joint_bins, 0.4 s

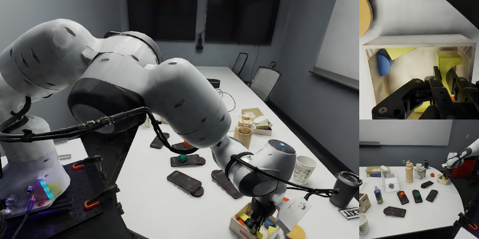R joints -60 68 27 -82 -40 140 -110, 548 -407 42, 0 1 -100, -100 -7 0, 15. Camera 83 -608 653, 52 74 -43, 83 -56 3

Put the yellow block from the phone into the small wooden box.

129 126 127 126 127 129 130 88
